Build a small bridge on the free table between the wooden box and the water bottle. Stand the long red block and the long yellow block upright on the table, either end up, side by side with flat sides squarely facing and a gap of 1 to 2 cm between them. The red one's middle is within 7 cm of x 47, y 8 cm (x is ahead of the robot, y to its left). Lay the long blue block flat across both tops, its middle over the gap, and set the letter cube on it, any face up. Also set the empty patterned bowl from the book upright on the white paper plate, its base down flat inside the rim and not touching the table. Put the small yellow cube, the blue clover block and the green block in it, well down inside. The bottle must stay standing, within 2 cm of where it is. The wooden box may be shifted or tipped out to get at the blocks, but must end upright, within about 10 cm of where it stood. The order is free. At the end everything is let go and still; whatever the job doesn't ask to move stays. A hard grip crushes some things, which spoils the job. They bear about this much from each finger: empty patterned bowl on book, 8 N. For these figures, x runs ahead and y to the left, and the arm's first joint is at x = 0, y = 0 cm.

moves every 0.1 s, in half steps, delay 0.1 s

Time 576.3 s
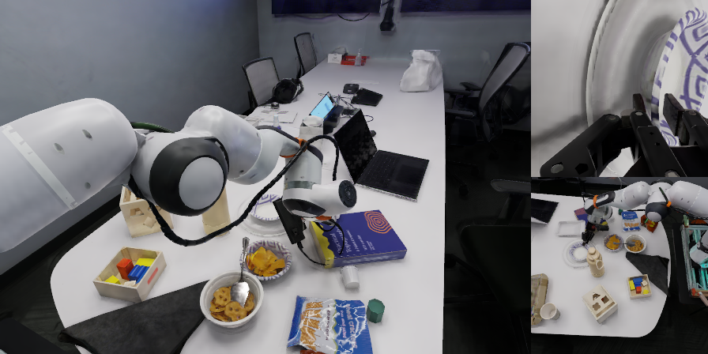C532 R509660447455567559463426556024e461549345

R521374441
R522386420490498498536
R525406399481502493536
R536444365469506490533
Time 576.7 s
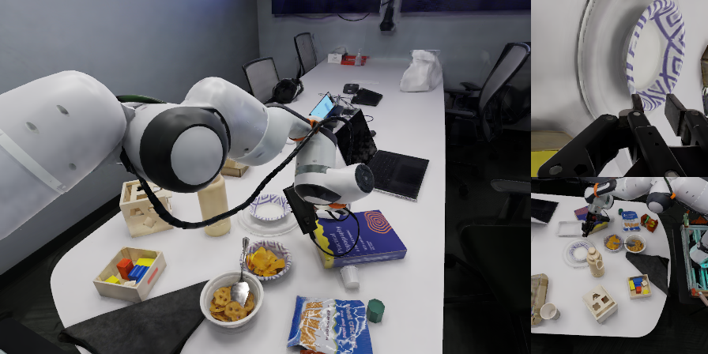C532 R518645440458570558461428558037e463536342

R544472342461512489523
R557492326456516486514
R564500320453518483500
R568502320453520478500
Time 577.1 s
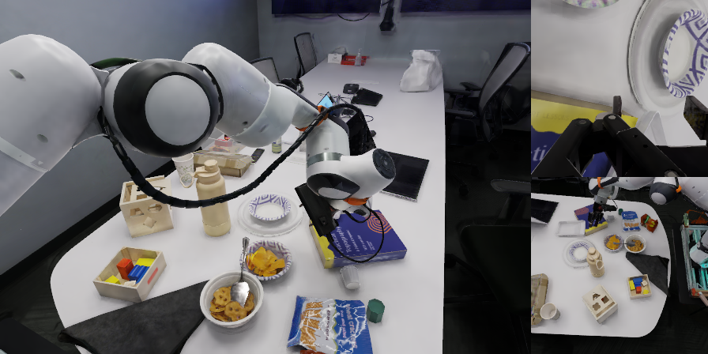C532 R528642421464580547460441570060e463526340

R571500323454522476500
R571498323454522476500
R572496326454524475500
R573496329457524474500
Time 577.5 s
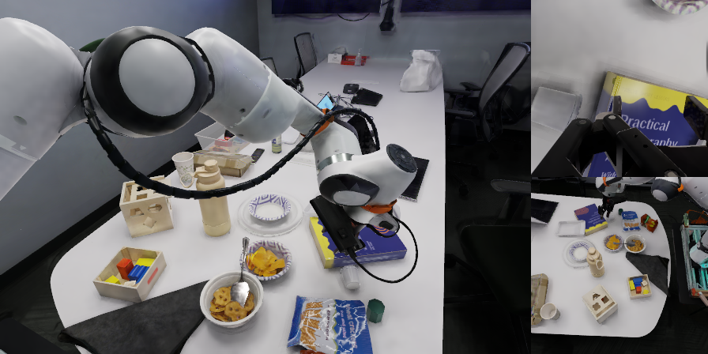C532 R543645391479594527463466586060e462520339

R572496331458524472500
R565496345462522473500
R558494360464520477500
R544508390472516480500
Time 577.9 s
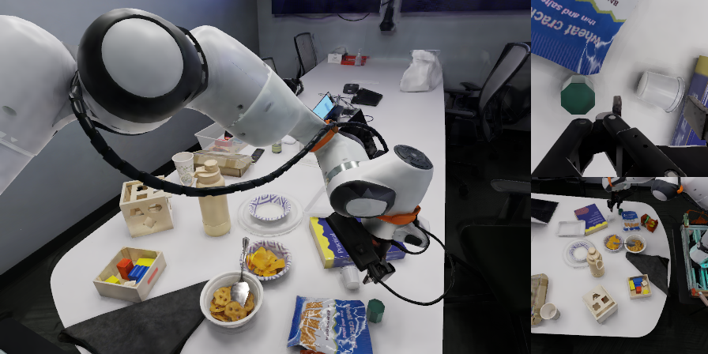C532 R555646368492599510469488594060e461519339

R536524413477512483500
R521536446484508488500
R511540466489504490500
R507526481493502492500
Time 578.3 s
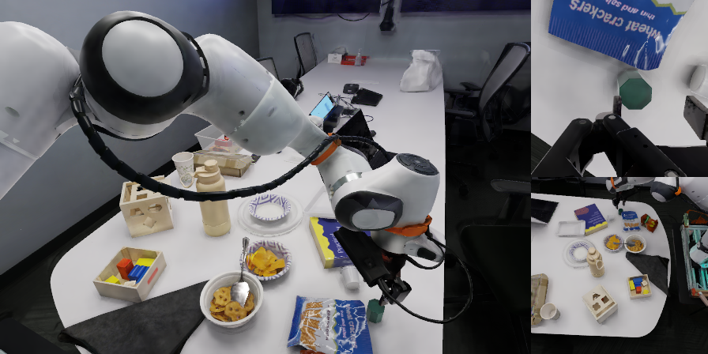C532 R559649359497600503473497596060e461521339

R509512491494502493500
R509500495496502494500
R510494498498502495500
R510492498499502493500
